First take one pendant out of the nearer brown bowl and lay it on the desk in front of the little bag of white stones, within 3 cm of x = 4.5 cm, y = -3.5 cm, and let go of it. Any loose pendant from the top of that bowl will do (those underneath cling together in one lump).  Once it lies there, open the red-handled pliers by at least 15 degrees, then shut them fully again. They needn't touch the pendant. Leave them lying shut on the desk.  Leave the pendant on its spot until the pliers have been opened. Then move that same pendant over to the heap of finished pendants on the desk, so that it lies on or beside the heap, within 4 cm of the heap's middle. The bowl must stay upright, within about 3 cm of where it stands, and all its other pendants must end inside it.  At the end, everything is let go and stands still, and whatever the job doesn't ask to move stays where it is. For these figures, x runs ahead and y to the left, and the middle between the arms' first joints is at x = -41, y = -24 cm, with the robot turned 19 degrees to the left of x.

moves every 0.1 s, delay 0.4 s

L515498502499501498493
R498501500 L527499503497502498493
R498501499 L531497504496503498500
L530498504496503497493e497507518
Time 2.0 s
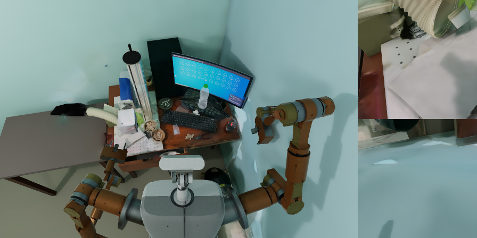C558 R607767389500600504500496600084e598623341 L385818408503534594595528487084e370808257

L533499504497503497493e499507519
L531500504497502498500
L530500504496502498493
L533500504496503497493e504507521
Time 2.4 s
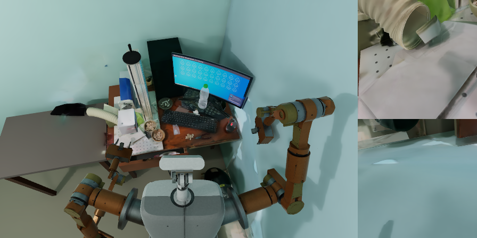C558 R607767389500600504500496600084e598623341 L397816409508538592596523483076e373811262

L532501504497503497500e501506521
L530503505497503498493
L531504505497503498493
L532504504497502497500
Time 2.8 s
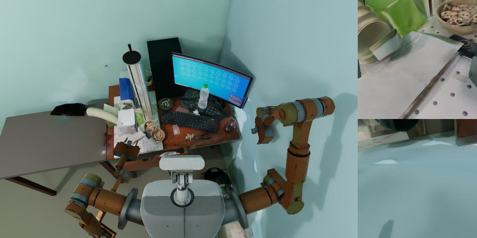C558 R607767389500600504500496600084e598623341 L411815411513541590596517478066e376814270

L532506503496502497493e505505521
L532507504496503497493e500504523
L527506504497503499500
L514505503
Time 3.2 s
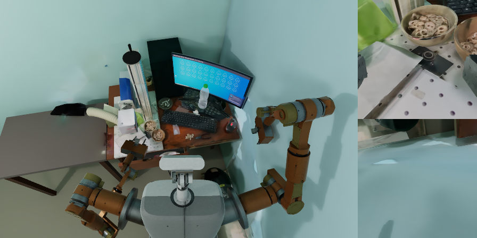C558 R607767389500600504500496600084e598623341 L425815413519544588596511474059e379817278

L513505502499501499493e495501511
L514507501498501499493e492501513
L511507501498501500500
L509506501
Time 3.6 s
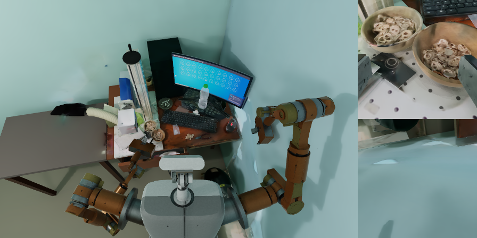C558 R607767389500600504500496600084e598623341 L438817415524547585595505470053e383819286

L507505501499501500500
L505505501e489500510
L503505500e487500511
L502504500499501501500
